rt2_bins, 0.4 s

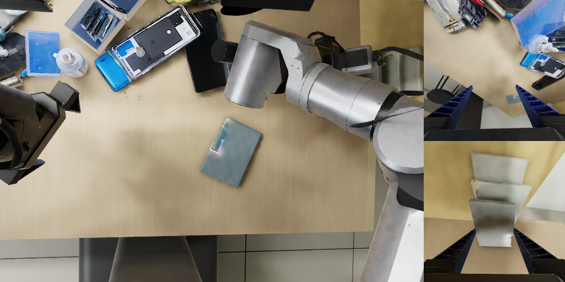R 385 -393 98, 2 -87 -49, -99 -9 12, 87. L 269 151 141, -5 -16 -99, 83 -55 5, 102. Camera 286 6 859, -3 -16 -99, 2 -99 16

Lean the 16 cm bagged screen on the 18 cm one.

0 128 123 125 127 126 128 108 128 128 128 128 128 128 0
